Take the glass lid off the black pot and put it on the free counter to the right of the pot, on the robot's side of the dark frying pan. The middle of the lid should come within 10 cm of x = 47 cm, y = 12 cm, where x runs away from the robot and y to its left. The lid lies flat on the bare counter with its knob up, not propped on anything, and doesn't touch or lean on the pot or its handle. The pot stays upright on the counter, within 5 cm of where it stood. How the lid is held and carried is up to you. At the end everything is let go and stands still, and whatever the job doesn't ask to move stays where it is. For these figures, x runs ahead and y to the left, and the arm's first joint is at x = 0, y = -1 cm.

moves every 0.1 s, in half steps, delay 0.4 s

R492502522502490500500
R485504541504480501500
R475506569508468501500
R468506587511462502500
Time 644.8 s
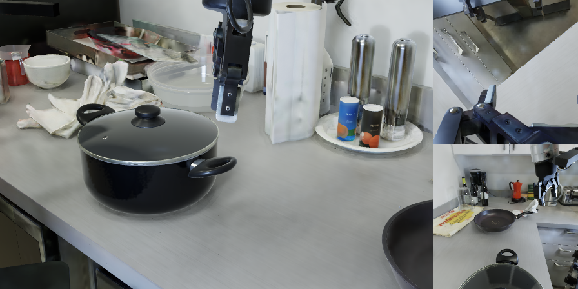C525 R501566397487596475493525597088e409462359

R470506576511466502500
R470508576511464502500
R471508580511462502500
R474508571511468502500
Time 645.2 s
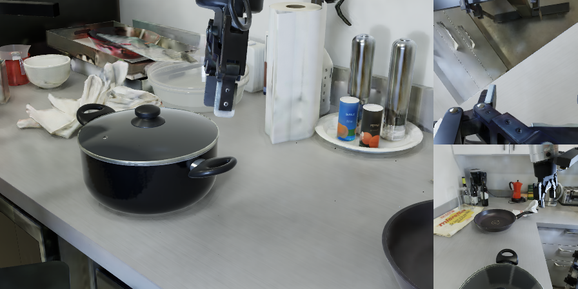C525 R498567405490596475481522596088e409462359

R472508576511466502500
R471508582512462502500
R476506573511466502500
R473506580511464504500
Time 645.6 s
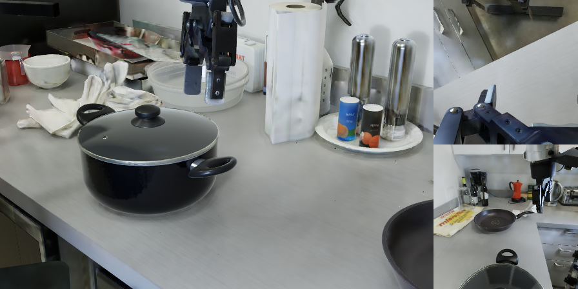C525 R494568416494597478464519591088e409462360

R472504586511462504500
R477502579511466504500
R476502583511464504500
R475502589511462504500
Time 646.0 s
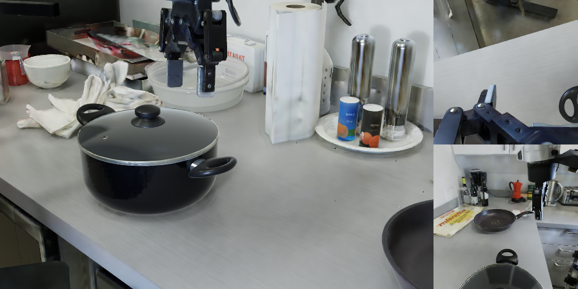C525 R489569426497598481448515584088e410462360

R477502581511466504500
R474504586511466504500
R473506590511462504500
R477504581511466504500
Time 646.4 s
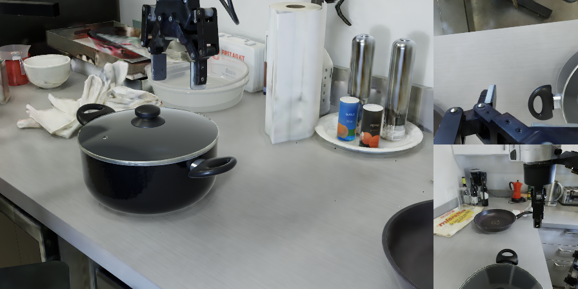C525 R486570436499599485435511575088e411462361

R476508585511464504500
R475510591511462504500
R477508581509466505500
R474512586511464504500
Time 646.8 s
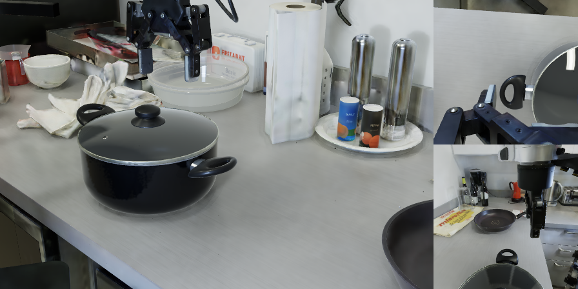C525 R481571447501599489423508563088e414463364

R475516589511462504500
R479514581509466505500
R480518576507472505500
R484518572507476503500
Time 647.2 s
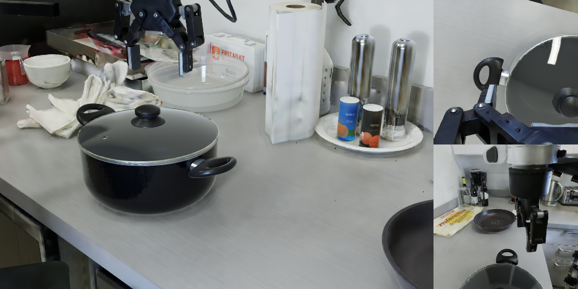C525 R476573460502600494412504546088e418463368

R489518565506480501500
R492516558504484499500
R497510543504488499500
R498508537502492500500
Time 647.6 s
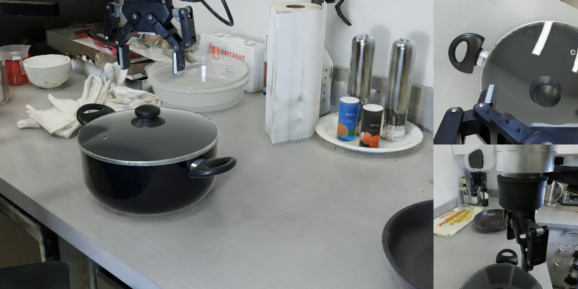C525 R473575469500600497406501534088e422464371

R501506530502494500500
R501506530
R499506529
R499506529
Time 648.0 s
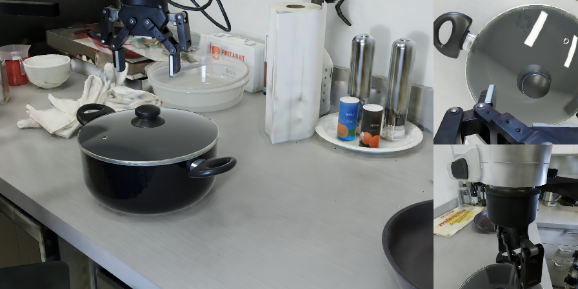C525 R470578475499600499404500528088e426465375

R499506529
R499504529
R502502524
R503500518
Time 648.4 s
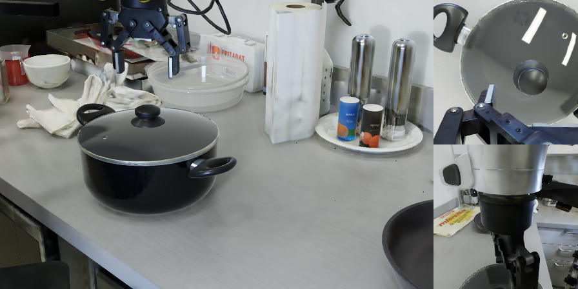C525 R469580478499600499403499526088e428466377

R504498513
R504496511
R504496511
R504494511
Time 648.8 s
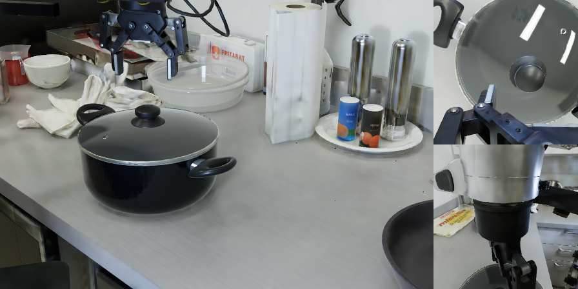C525 R469581480499600499403499525088e429467378

R504496510
R503498508
hold
hold
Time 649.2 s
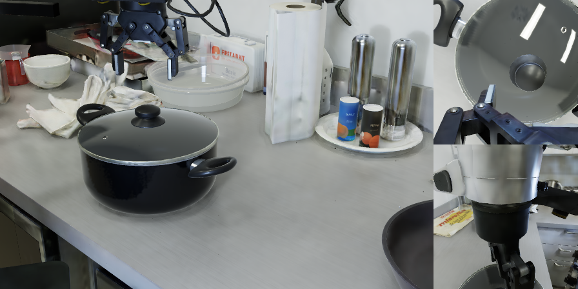C525 R469581481499600500403499525088e430467378

hold
hold
hold
hold
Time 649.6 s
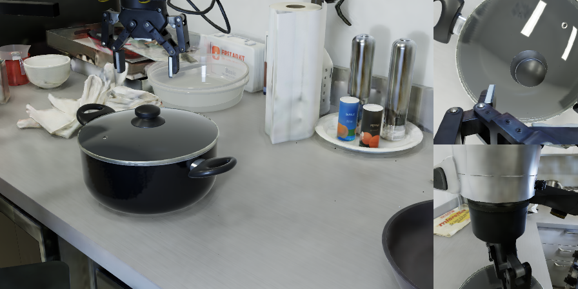C525 R469580482500600500403500526088e430467379

R497524496
R495542495
R493546495
R493552493
R495548493500500498500
R494542491
R494536491
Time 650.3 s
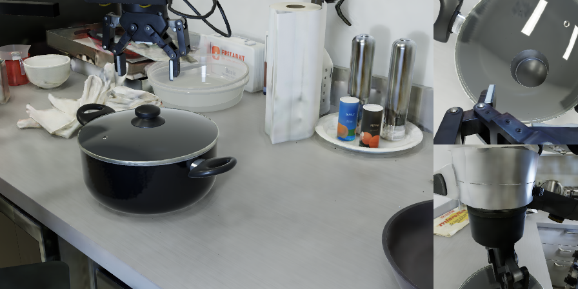C525 R469583482500600500403500526088e431468380

R494530491
R496522490
R498520490
R498520490
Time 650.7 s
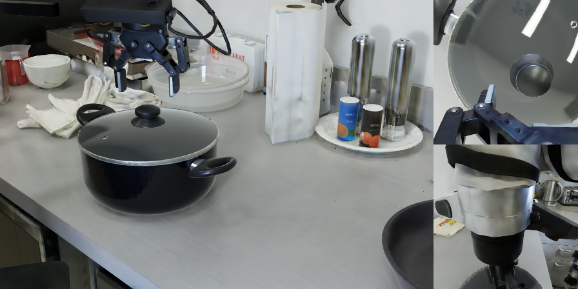C525 R469590482500600500403500526088e434469382

R498522490
R498522488
R498518488
R500512488
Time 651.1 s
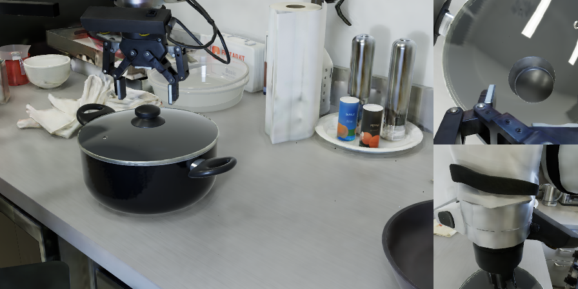C525 R469593483500600500403500526088e436470383

R500506490500502498460
R500504490500502498460
R500504488500500498460
R500504488498500498460
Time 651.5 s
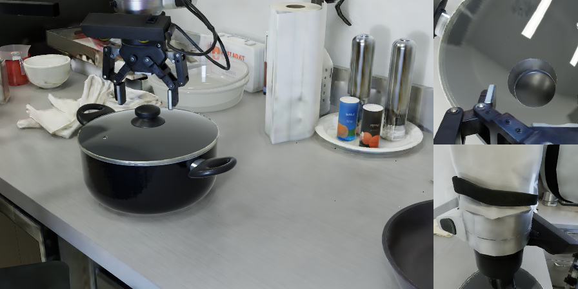C525 R468595483500600500403500525088e436470384

R500504488498500498460
R503500491500500498460
R501498494500500500460
R501498494500500500460
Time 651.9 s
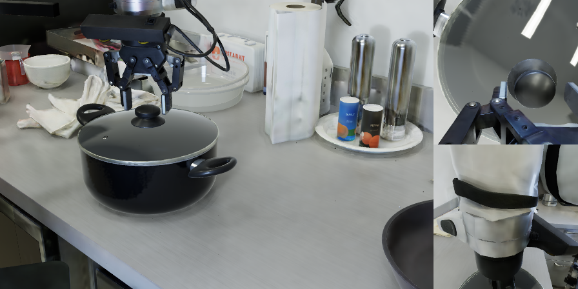C525 R468596482500600500403500526055e437471384

R501498494500500500460
R501498494
R501498494
R501498494
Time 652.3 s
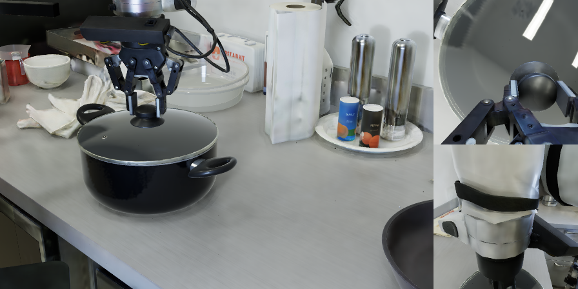C525 R468596482500600500403500526045e436470384

R499498494
hold
hold
hold
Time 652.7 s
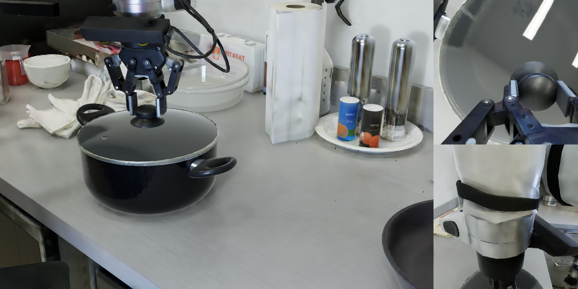C525 R469596482501600500403501526045e436470384

hold
hold
hold
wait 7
R498482502
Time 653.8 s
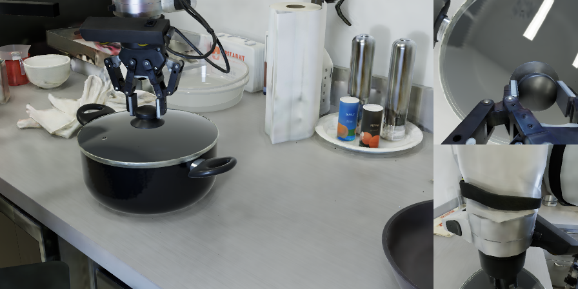C525 R469596481501600500403501526045e436470383

R498464502
R502428500
R508394499
R527390481
R544398462
R558418446
R568448432
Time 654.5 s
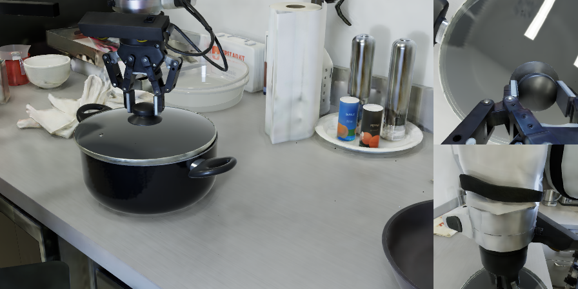C525 R468593480499600499403499526045e434469382

R572470423
R571484419
R555488440
R553488442
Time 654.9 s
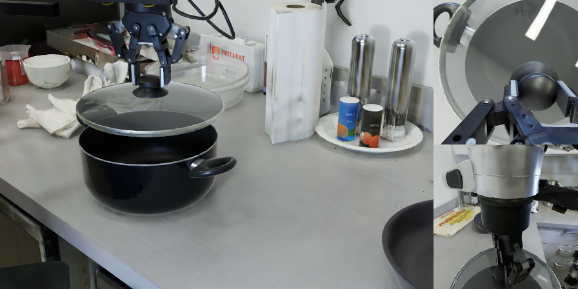C525 R473579475499600500403499526045e427466375

R557486442
R564484432
R556484446
R559484443
